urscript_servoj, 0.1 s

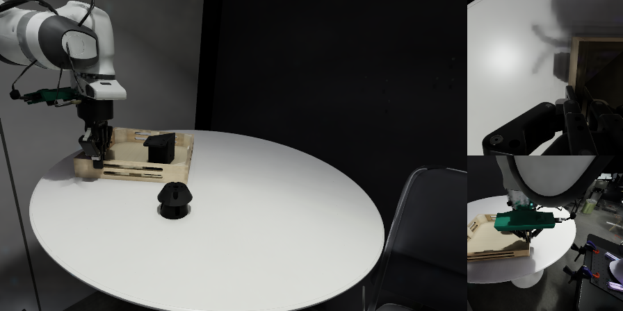R joints 43 11 -24 -125 7 134 69, 517 181 43, -2 0 -100, 81 59 -2, 10. Camera 194 -374 319, 82 44 -36, 51 -85 12
servoj([0.7418, 0.1858, -0.4107, -2.1850, 0.1138, 2.3362, 1.1987])
rq_move(227)

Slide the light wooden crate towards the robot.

servoj([0.7674, 0.0623, -0.4164, -2.3432, 0.0501, 2.4017, 1.2727])
rq_move(255)
